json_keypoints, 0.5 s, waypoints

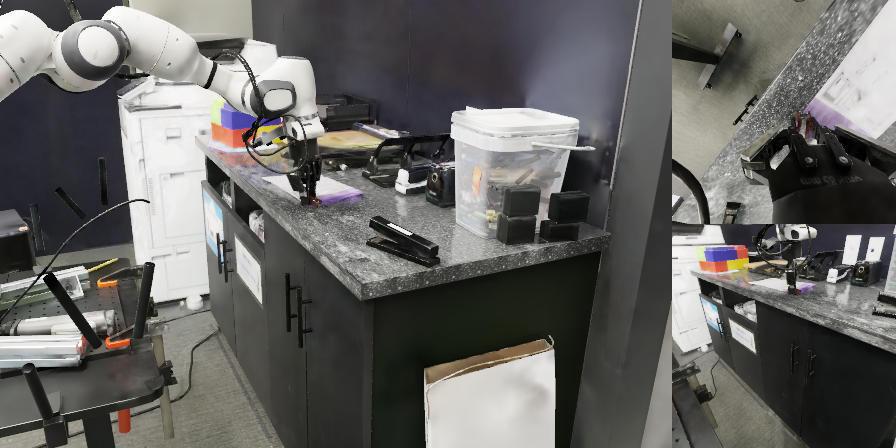R 767 241 122, 9 2 -100, 73 68 8, 26. Camera 310 -1146 579, 34 88 -34, 93 -36 0
{"arm": {"points": [756.1, 238.6, 241.2, 750.5, 225.8, 119.9, 783.7, 257.0, 123.6]}}

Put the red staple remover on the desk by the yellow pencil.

{"arm": {"points": [717.4, 233.7, 305.8, 720.0, 229.9, 185.4, 732.9, 245.6, 186.9]}}
